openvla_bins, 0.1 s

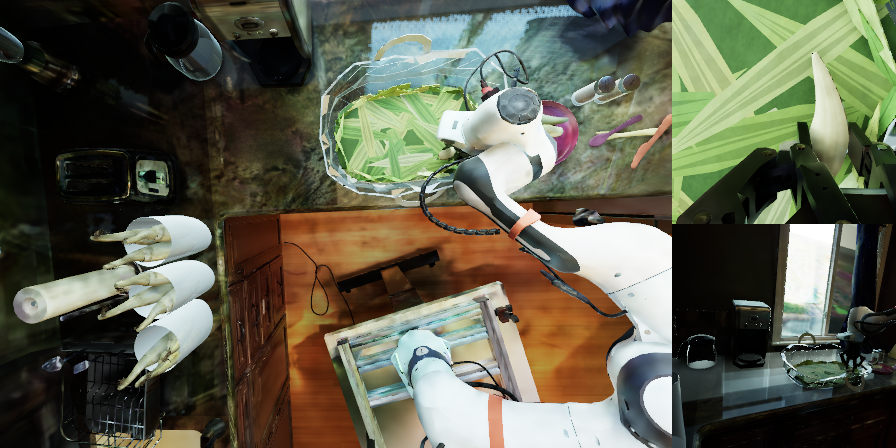R 332 -208 805, 7 -3 100, 48 87 -1, 30. Camera 1066, -7 6 -100

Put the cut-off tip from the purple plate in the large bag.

128 128 130 128 128 128 0
